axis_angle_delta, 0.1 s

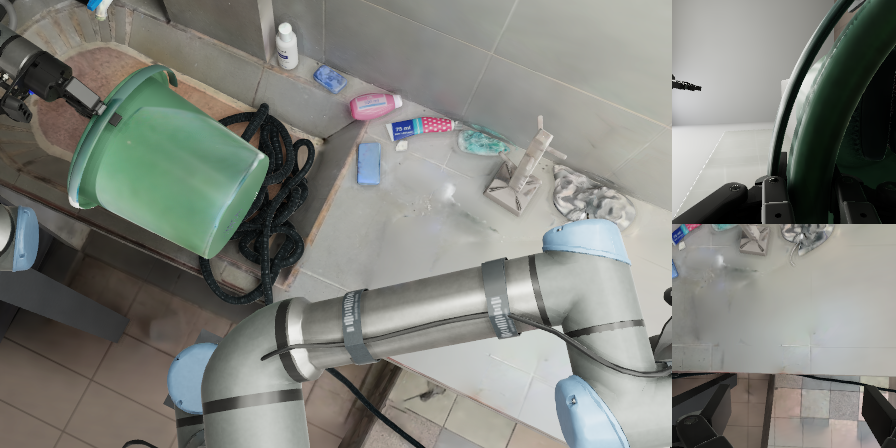R 269 -820 595, 25 6 -97, 0 -100 -6, 87. L 331 55 337, -12 -98 -16, 1 16 -99, 24. Camera 23 -497 1535, 24 9 -97, 42 -91 2

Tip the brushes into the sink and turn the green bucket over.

right position: 0.0 0.0 0.0; rotation: 0.56 -0.69 -0.46 0.1
left position: 1.2 4.1 -1.6; rotation: -0.86 0.46 -0.23 6.4; gripper: 0.0
